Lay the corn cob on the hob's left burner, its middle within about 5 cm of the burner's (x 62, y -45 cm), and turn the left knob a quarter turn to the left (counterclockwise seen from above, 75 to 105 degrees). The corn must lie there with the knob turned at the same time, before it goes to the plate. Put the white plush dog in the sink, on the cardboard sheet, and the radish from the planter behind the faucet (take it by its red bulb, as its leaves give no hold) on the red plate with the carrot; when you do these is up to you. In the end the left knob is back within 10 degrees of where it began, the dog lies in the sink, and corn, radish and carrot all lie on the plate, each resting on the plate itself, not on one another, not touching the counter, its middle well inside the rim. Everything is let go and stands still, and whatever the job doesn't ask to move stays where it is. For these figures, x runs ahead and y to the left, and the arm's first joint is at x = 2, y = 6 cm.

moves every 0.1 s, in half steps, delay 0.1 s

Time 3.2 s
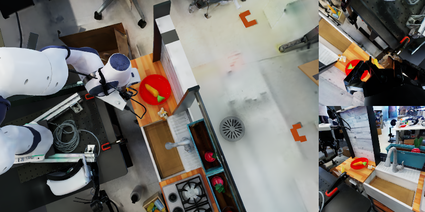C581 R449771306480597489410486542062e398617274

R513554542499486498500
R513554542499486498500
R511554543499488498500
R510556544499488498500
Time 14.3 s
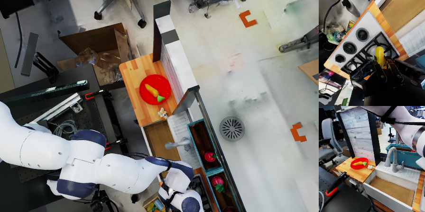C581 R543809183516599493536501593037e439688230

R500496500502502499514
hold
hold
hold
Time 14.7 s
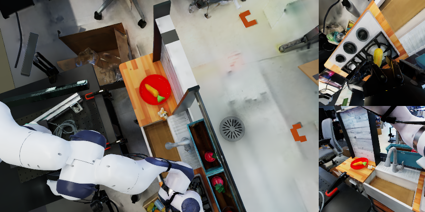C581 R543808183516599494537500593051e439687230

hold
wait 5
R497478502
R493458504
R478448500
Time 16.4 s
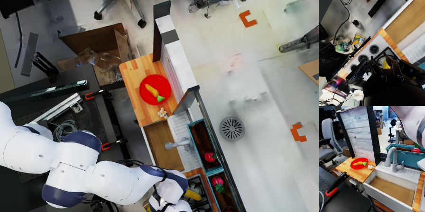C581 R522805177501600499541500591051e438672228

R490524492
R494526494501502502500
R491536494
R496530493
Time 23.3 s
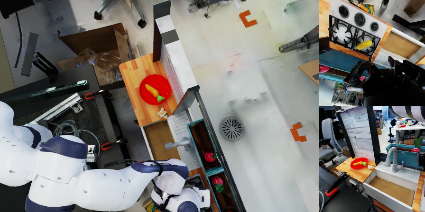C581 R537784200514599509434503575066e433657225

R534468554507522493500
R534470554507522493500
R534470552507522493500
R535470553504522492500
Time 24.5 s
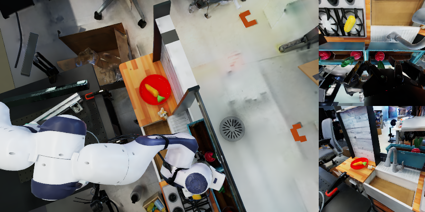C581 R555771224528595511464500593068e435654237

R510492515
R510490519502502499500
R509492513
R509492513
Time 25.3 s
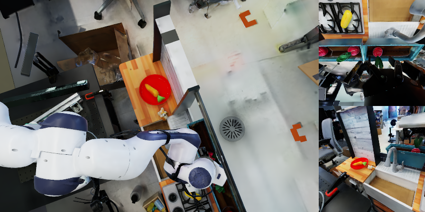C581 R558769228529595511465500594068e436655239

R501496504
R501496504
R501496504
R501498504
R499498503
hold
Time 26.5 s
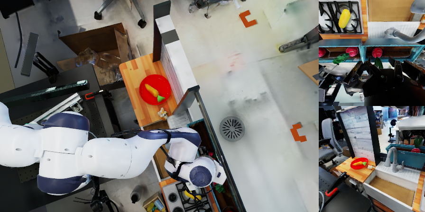C581 R559774230528595511465500594068e437659240

R517530503
R514524503
R511522502
R514532503
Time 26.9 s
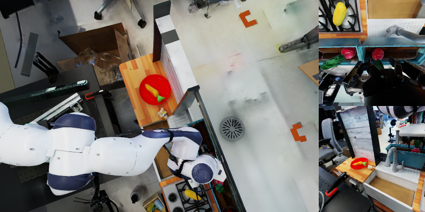C581 R561780231529595511465500594068e439666240

R511528502
R510516501
R507512500
R507514500
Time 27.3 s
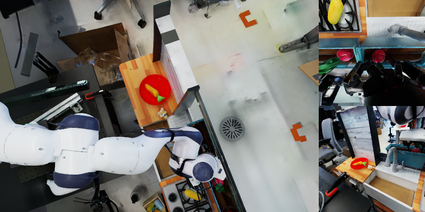C581 R563785232529595511465500594068e440672240

R507516500
R506514501
R506510501
R503504501500500500460
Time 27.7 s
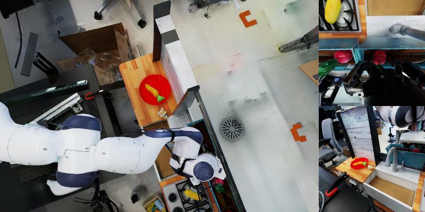C581 R564787232529595511465500594068e440675240

R503500501500500500460
R502500499500500500460
R502500499498500501460
R502502499500500500460
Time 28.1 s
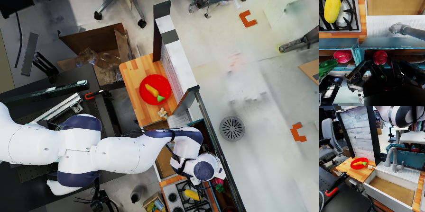C581 R564787232529595511465500594050e440675240

R502502499500500500460
R500502500500500500460
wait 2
R500478500
R500452500
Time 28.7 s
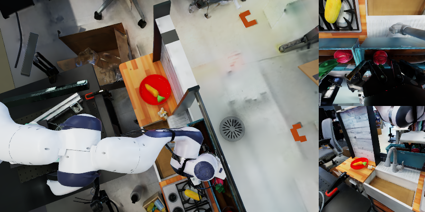C581 R564787232529595511465500594050e440673241

R490416507
R479400512
R459416522
R448440527
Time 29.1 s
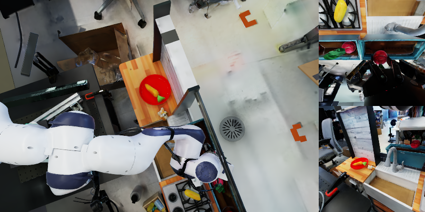C581 R562769234528595511464499593050e437659242

R442462529500498500490
R443466530
R442470531500496500490
R438474534499494498490
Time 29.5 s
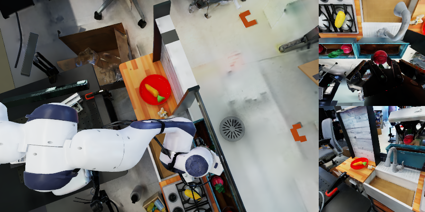C581 R551762241528595512463499593050e431644244

R438480536499494498490
R438482534500494500490
R441484537500494500490
R442486539500494500490
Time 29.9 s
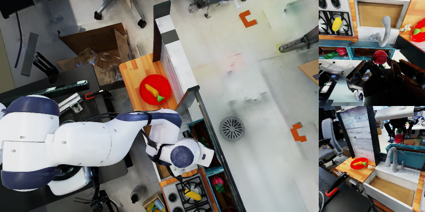C581 R539758248527595513458500591050e424634247

R441492541500494500490
R442494543500494500490
R446494545501494497490
R446498545501494497490
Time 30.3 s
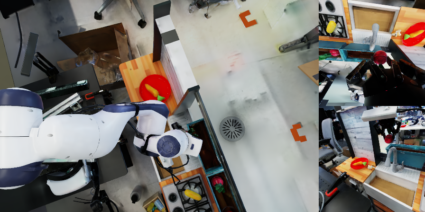C581 R528757258527595514454500589050e419627249

R447502547500494500490
R450506548500494500490
R455508551
R455512551499496498490
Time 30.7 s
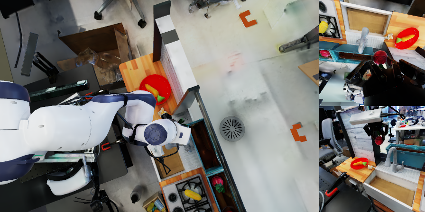C581 R518759268526595515450500587050e415624252

R460516553500494500490
R463516553500494500490
R467520551500494500490
R469524554499494498490
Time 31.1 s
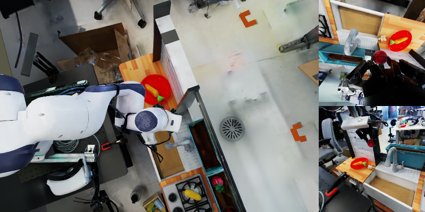C581 R510763279525595517446500584050e414623256

R473528556500494500490
R476530554500496500490
R480532554500496500490
R483532554499494498490
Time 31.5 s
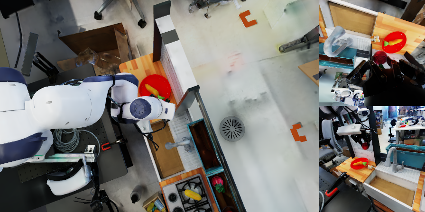C581 R505769291524595518443500582050e416626261

R489536555499494498490
R494538552500494500490
R500542550500494500490
R504542550
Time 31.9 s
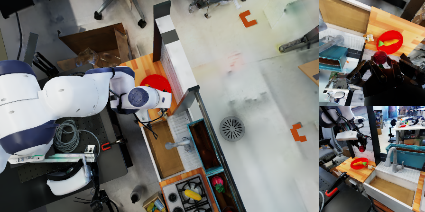C581 R502778303523595519438500579050e420632267

R507542551501496497490
R507542551499494498490
R509544547
R511542546
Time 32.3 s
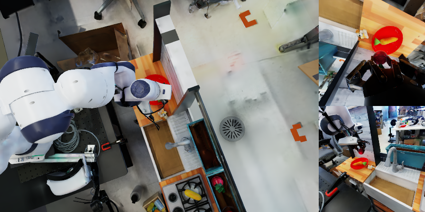C581 R503787314523595520436500577050e424640273

R505524530
R506520520500498500490
R507520517
R505528523
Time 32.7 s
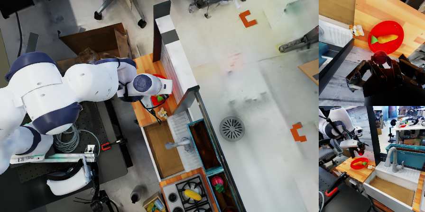C581 R504792319523595520436500576050e426646277

R503524522
R502514511
R502512503
R503514501
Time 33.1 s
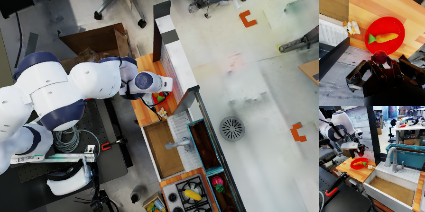C581 R504797322523595520435500576050e427651280

R502512503
R503510505
R502510503
R502510503
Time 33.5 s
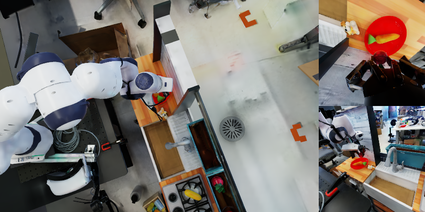C581 R505800323523595520435500576050e428653280

R501504502
hold
R502496499
hold
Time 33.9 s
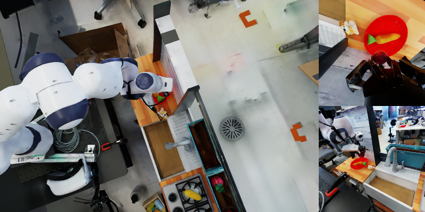C581 R505801324523595520435500576050e428654281

hold
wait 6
R502516499
R504532499
R506542501
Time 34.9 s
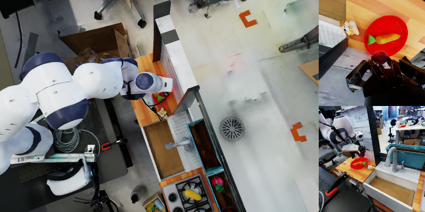C581 R505803323523595520435500576050e429656281

R508538502
R504526502
R504520502
R504512502
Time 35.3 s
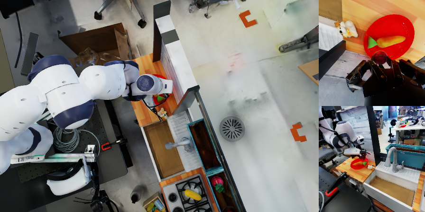C581 R505809323523595519435500576050e430661282

R504512502
R504512502
R502516503
R504518502
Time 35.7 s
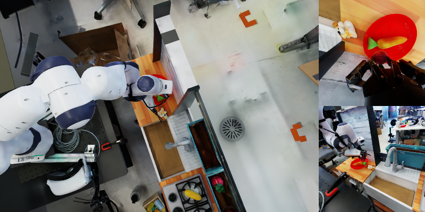C581 R505811323523595519435500576050e431663282

R502516503
R503508501502500499514
R502502503502500499513
R501500502502500499513
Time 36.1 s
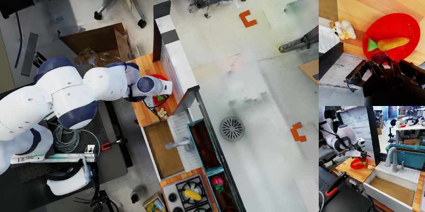C581 R505814323523595519435500576057e431665282

R501500502500500500506
hold
hold
R495478496
R489456491
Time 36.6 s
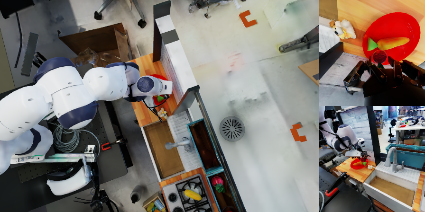C581 R505813323523595520435500576063e431662281

R483436475501502502500
R480436463501506502500
R485460459502518503500
R490480466503528505500
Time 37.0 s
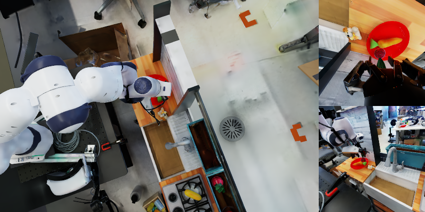C581 R503801316523595519441499580063e429653278

R495494477504532507500
R498496475503534505500
R498494475504536507500
R496498476504538507500
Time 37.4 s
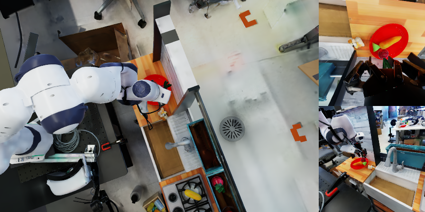C581 R502800311524596516463493593063e428650278

R498500475504536507505
R498500472503536505505
R498500475504536507506
R498502475504536507500
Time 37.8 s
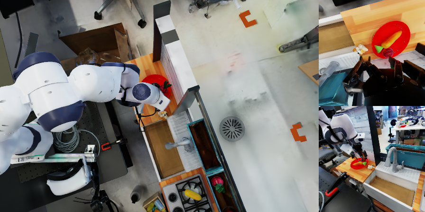C581 R502800306523596513487489599069e427649279

R501502476504536507500
R501504476503536508500
R500504478503536508500
R502506477504536507500
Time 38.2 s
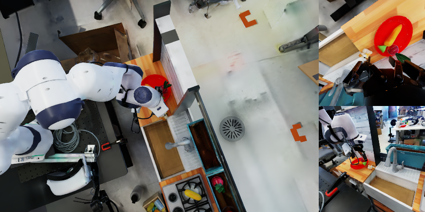C581 R502801300521597510518486597069e426649281

R501508476503536505500
R502508474504536507500
R503506479504536507500
R503506479504536507500
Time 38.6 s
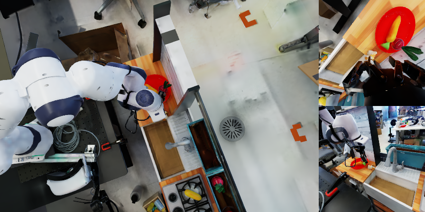C581 R502802295519598508545484588069e425650283

R502508474503534505500
R502508477503528505500
R502506484502520503500
R503506486501512502500
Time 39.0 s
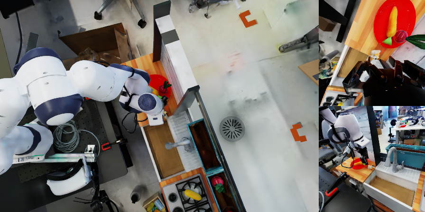C581 R502803291517598506561484577069e425650283

R502506489501506502500
R499506488501506502500
R503504486501506502500
R503504486500506500500
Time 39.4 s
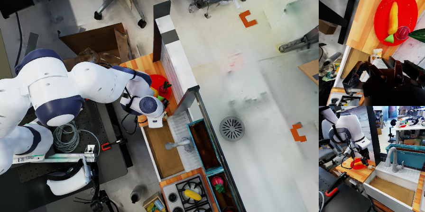C581 R502804287516599506566485573069e426651283

R502504492
hold
hold
hold
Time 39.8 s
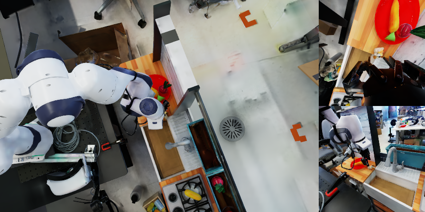C581 R502804286516599506568485572069e426652282

hold
R502520506501502502500
R504540509501504502500
R506552508502506499500
R508544504502506499500
R507532503
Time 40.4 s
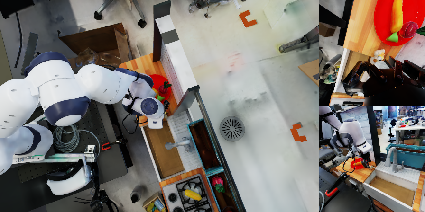C581 R502813288516599506570485570069e429658283

R508522504
R505520504
R502516503
R504514502
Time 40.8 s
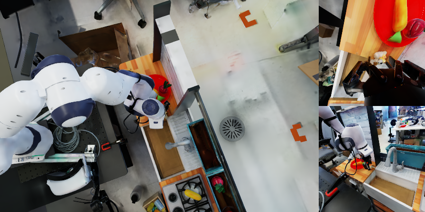C581 R503817288516599506570485569069e430662283

R503514501
R503516501
R504514502
R504508502500502500460
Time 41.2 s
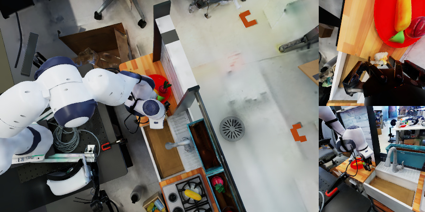C581 R504820288516599506570485569069e431665283

R503502501500502500460
R500498500500500500460
R500498500500500500460
R500500500500500500460
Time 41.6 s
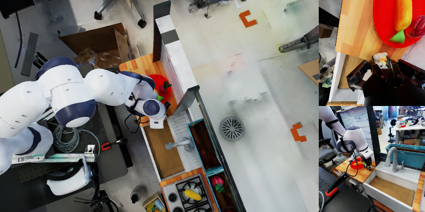C581 R504820289516599506571484569039e431666283

R499500498500500500461
R499500498500500500463
R500500500500500500463
R500500500500500500463
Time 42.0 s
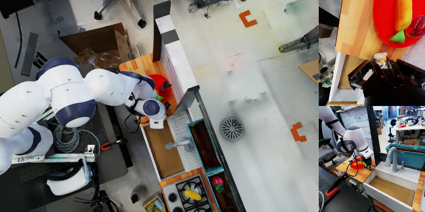C581 R504820288516599506571484569037e431664283

hold
R500476500
R500452500
R494416494500498500490
R487398487498494501490
R474402472496482501490
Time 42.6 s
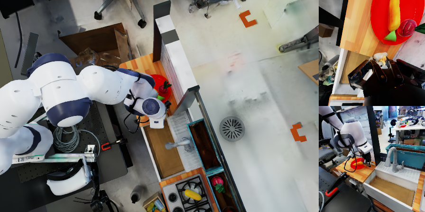C581 R504806288517598506569484570037e427654282

R465416461494472502490
R469448456493470500490
R478468459493472500490
R486488457494472499490
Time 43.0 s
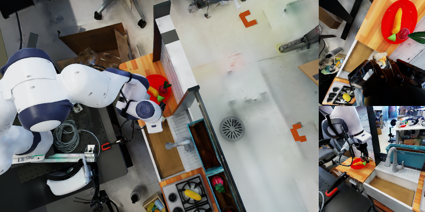C581 R499793280516599505553487584037e423640277

R484496451494470499490
R489504440494466499490
R492512441493464500490
R496522443493464500490
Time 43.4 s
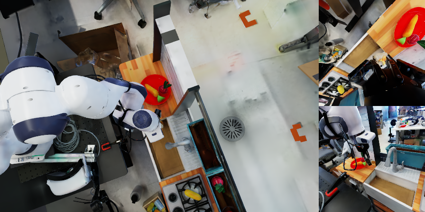C581 R496793268515599504531491595037e424639269

R497526445493464500490
R501530444494464499490
R504530445494464499490
R505532446494464499490
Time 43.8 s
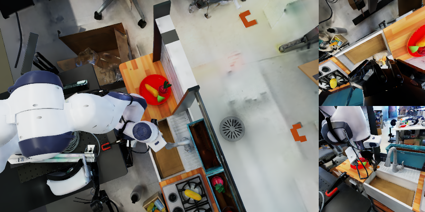C581 R496798258514599503507496600037e428641262

R508532447494464499490
R511530447493462497490
R514530445493462497490
R517528446493464500490
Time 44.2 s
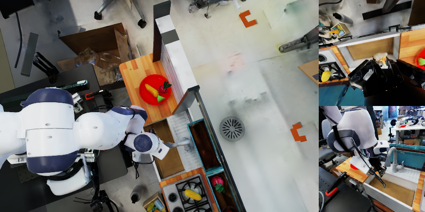C581 R497805244515599502476502597037e432647251

R521526448493464500490
R528522448494464499490
R530522447494464499490
R536520450494466499490
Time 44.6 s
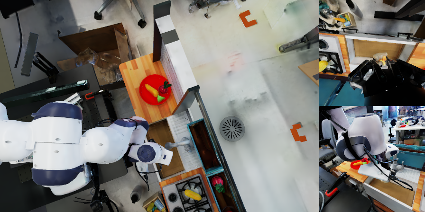C581 R502809233515599501450507587037e435652244

R539518457494468502490
R538532467496472501490
R536548467496476501490
R525564472497482499490
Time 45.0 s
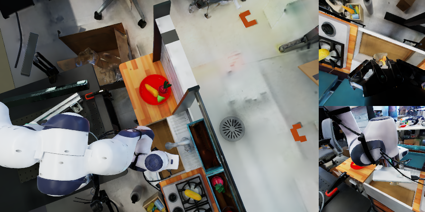C581 R510815225515599500433510574037e437660238

R519568482497488499490
R513566494
R509566496
R505542497
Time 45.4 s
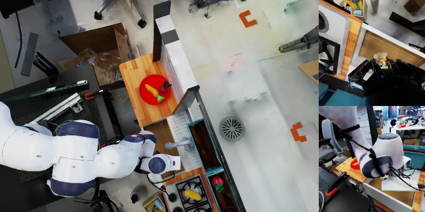C581 R512829223515599500429511570037e439673235

R507534496
R502530496
R501540497
R501534497
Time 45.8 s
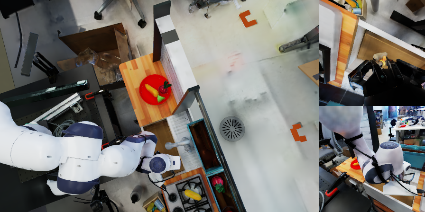C581 R512837223515599500429511570037e440680235

R504522499
R503516498
R502518499
R502518499
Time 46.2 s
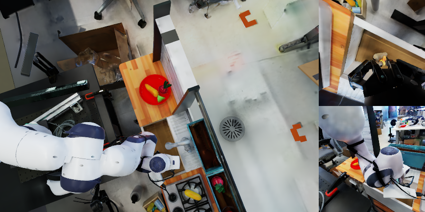C581 R512840223516599500429511570037e440685235

R502516499
R500516500
R500512500
R502508499500500500521
